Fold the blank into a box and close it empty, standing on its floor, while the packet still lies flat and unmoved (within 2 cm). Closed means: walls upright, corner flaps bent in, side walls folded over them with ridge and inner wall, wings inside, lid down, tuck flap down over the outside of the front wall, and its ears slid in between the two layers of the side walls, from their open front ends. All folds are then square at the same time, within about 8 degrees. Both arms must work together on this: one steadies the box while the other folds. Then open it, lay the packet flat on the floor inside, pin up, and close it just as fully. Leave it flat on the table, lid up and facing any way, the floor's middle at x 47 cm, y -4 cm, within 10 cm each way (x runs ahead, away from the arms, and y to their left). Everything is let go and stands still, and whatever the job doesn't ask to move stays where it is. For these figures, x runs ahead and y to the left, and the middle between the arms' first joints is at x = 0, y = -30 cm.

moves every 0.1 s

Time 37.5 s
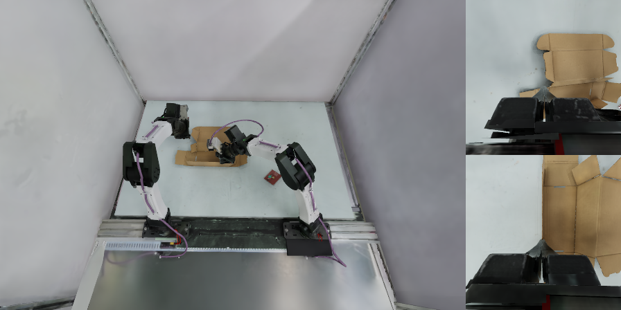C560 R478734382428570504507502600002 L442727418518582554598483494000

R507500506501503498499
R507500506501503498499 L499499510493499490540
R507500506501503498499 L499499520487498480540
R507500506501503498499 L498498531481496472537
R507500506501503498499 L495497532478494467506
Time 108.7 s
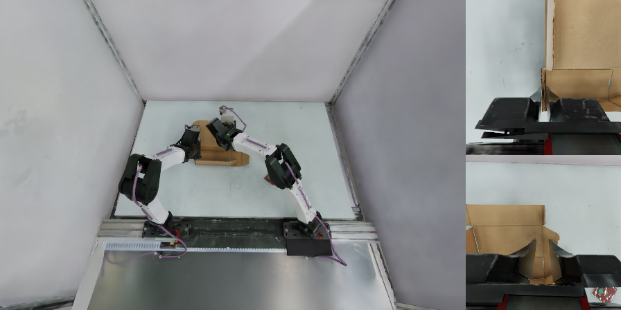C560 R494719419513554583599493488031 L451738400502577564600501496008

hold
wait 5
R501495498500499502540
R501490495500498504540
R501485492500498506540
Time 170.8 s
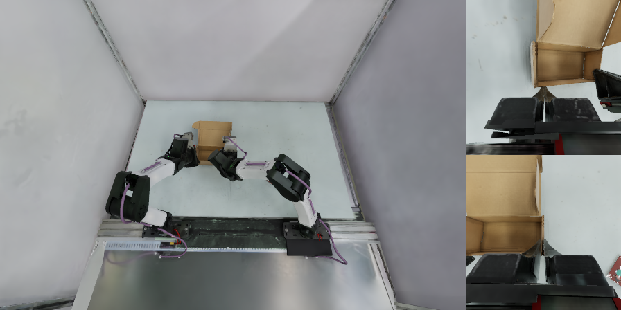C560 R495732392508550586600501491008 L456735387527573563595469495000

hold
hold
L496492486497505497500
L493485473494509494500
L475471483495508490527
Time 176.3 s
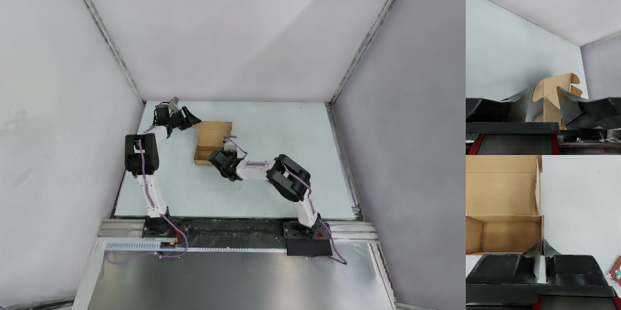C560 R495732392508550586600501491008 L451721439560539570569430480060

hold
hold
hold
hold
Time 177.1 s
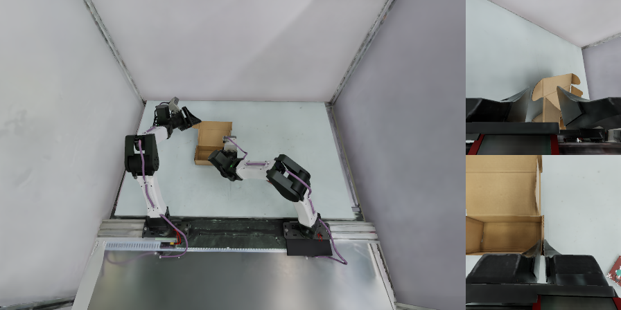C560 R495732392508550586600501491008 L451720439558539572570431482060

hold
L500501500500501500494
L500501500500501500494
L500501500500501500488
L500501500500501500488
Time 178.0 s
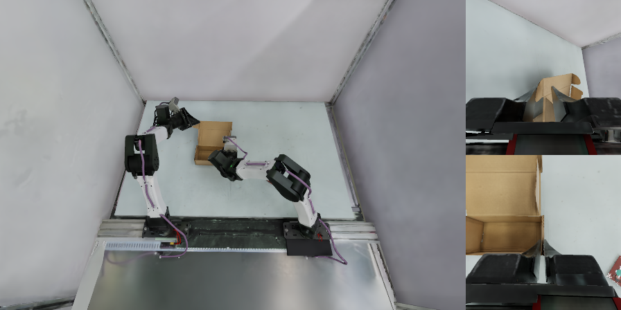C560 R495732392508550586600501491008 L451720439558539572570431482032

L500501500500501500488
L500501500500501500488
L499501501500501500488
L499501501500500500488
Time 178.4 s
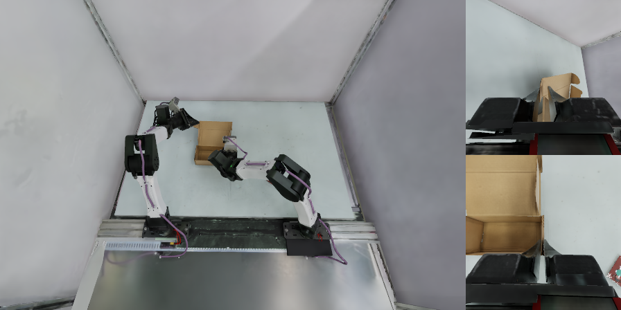C560 R495732392508550586600501491008 L451720439559539571569431481016

L499501501500500500490
L499501501500500500492
L498501501500500500495
L499501501500500500495
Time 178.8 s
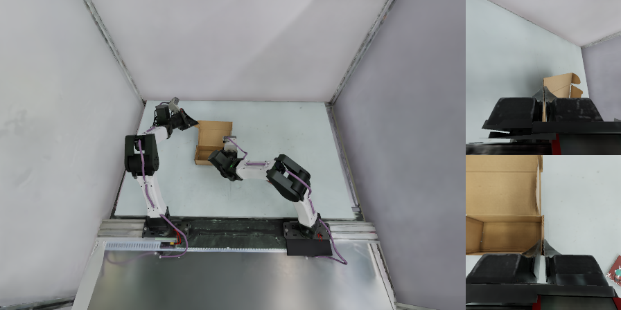C560 R495732392508550586600500490008 L451720439559539571570431480002

hold
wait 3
L500501501499500500504
hold
hold
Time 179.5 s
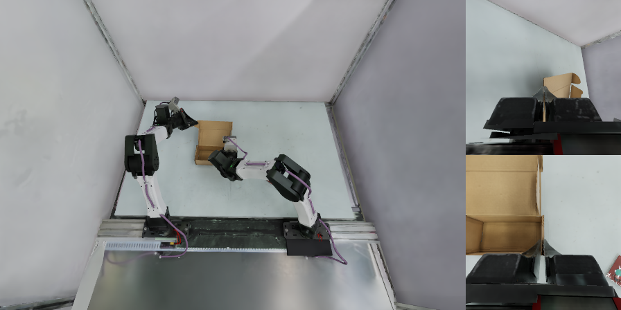C560 R495732392508550586600500490008 L451720439559539571570431480001

hold
hold
hold
L495505500499495511500
L490509499498492522500
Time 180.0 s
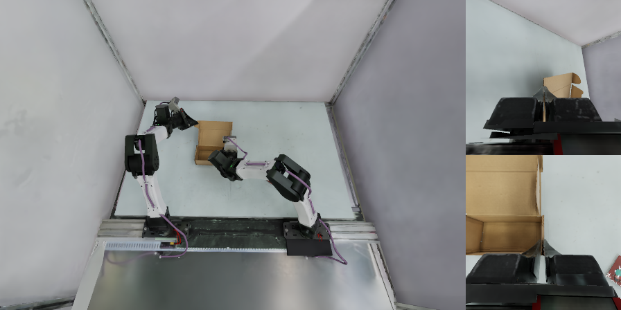C560 R495732392508550586600500491008 L450721439557541571571432482001

L490507499499490529500
L493499498500490532500
L493490497502490532500
L492484496503491532500
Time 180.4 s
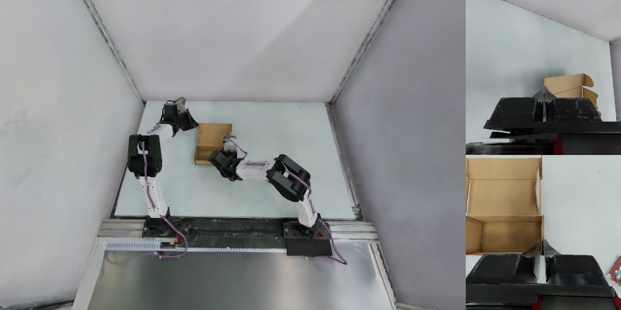C560 R495732392508550586600500491008 L451726440540555573587453487001

L492483496503491531500
L491483496503491531500
L491483496504490531500
L491482496504491531500
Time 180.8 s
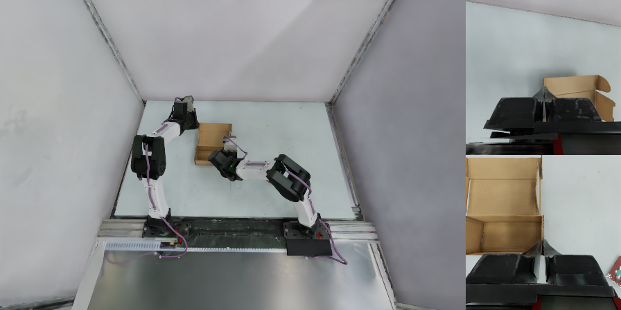C560 R495732392508550586600500491008 L452726439521562575597478491001

L499480496505493527500
L506479496505496523500
L505480497504497517500
L502482497503498510500
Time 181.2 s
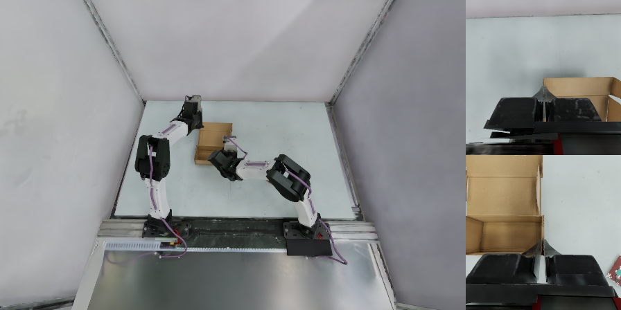C560 R495732392508550586600500491008 L454724440507563577600497494001

L500485497503499506500
L499487497502499504500
L500488497502499503500
L500488497502499503500
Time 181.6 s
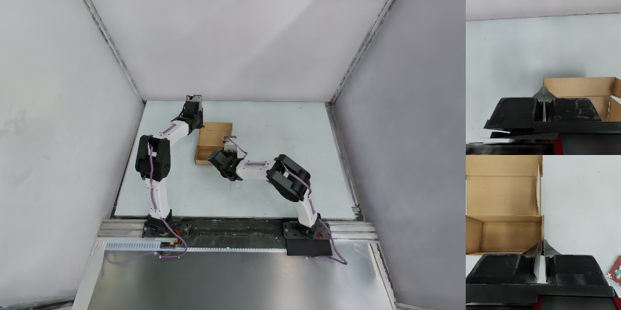C560 R495732392508550586600500490008 L454724439505563577600500494001

L500488497502499503500
L500489497
L499490498
L499494498
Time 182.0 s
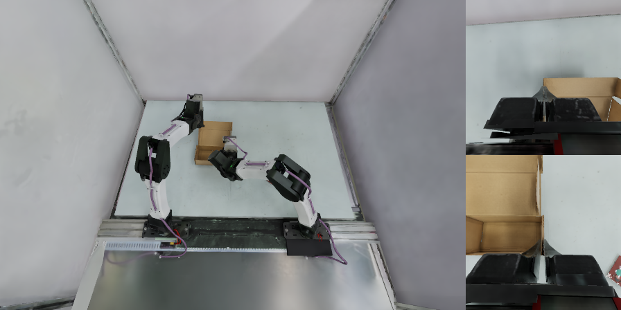C560 R495732392508550586600500490008 L454721439503562578600502495001

hold
hold
L500502501
L500502501
L500502501
L500502501
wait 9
L500502501500500499527
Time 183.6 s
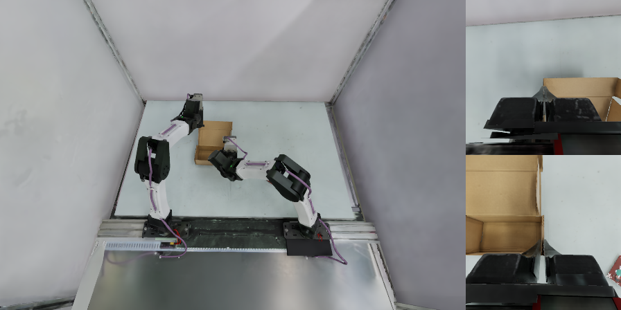C560 R495732392508550586600500490008 L454720439503562578600502495003

L500501501500500499527
L500502500500500500522
L500502500
L500502499
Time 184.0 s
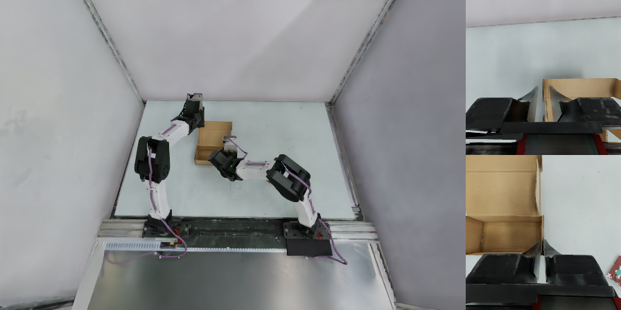C560 R495732392508550586600500491008 L454720439503561579600502495027

L499503499
L499503499
L500503499
L500503499
L500503499
L499503499
L499502499
L500503499
L500502499
L499502499
L499502499
L500502499
L500502499
L500502499
L500502499
L500502499
L500502499
L500502499
L500502499
L500502499
L499502499
L500502499
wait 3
L499493494498500500500
L498485488496500501500
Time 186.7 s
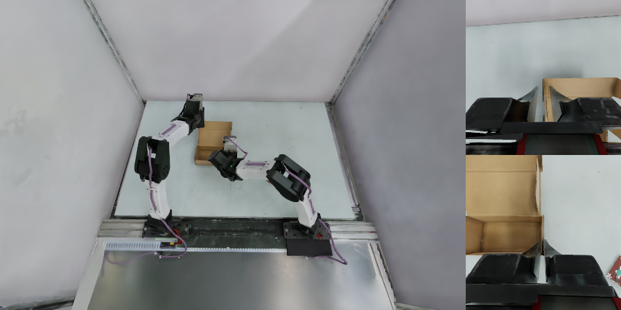C560 R495732392508550586600500491008 L454721438503563578600502495027

L504473485496503498500
L511458487499506495500
L498452493499507484500
L483451498499507474500
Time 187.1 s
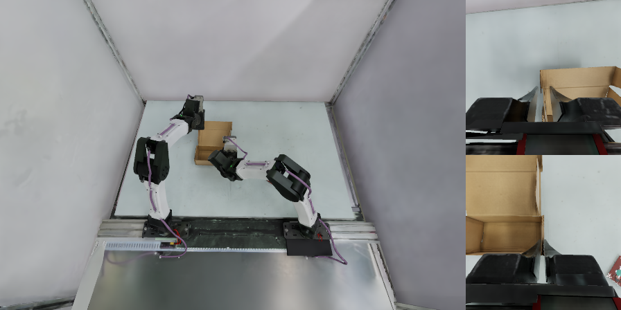C560 R495732392508550586600500491008 L455720434509569572599497489027

L474464495492507463473
L465480491485505457473
L473488489483507454483
L485495490484510452500
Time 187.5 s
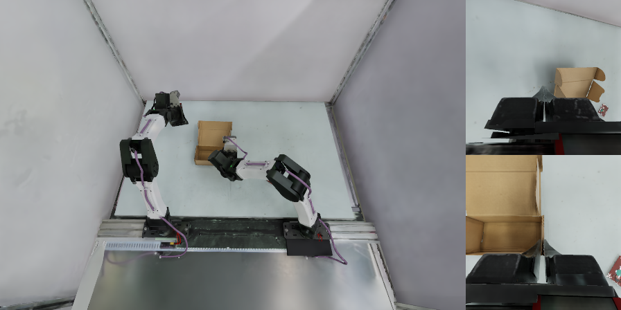C560 R495732392508550586600500491008 L438715434533568565592462494000

L497509490484513451500
L507516487484516450500
L510516494489515452500
L507512503493513454500
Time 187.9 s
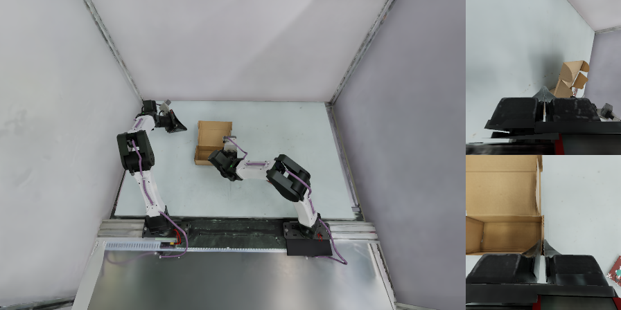C560 R495732392508550586600500491008 L437727432565557550567426497000

L521524502493510462500
L537537500493510469500
L535523497496508479500
L528507497499506485500
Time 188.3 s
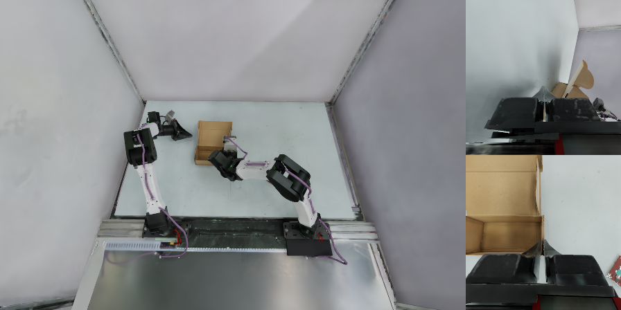C560 R495732392508550586600500491008 L441740432579544542548412503000

L516489498502504490500
L506481502504503493500
L503483501503502494500
L503484499502502495500
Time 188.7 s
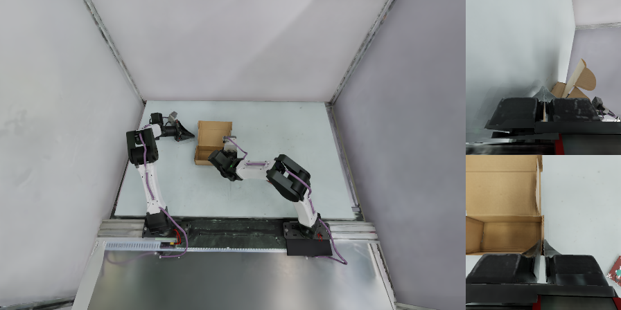C560 R495732392508550586600500491008 L444741431582540541543410502000

L502486500502502496500
L501488500501502497500
L500490501
L499492501
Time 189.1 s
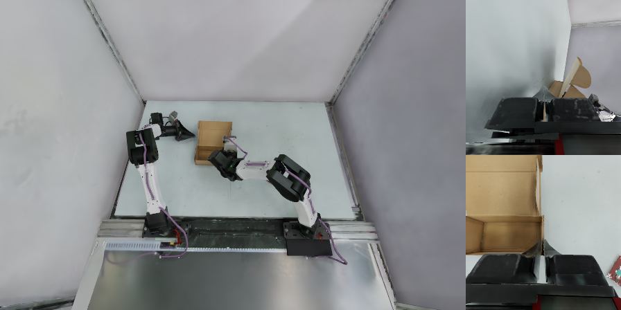C560 R495732392508550586600500491008 L445739431584537539539408501000

L499494502
L499496502
L499496502
L499497502
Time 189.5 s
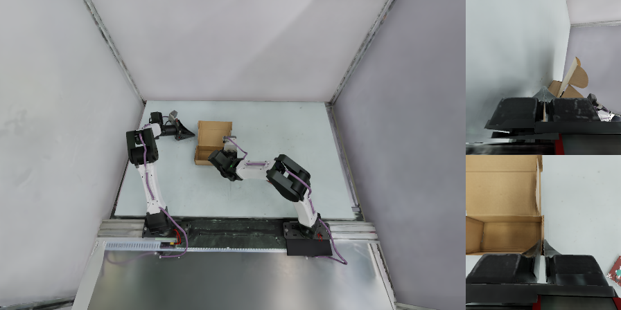C560 R495732392508550586600500491008 L445738431585536539539408501000

L499498501
hold
hold
L514498503502498501500
L529497506503497501500
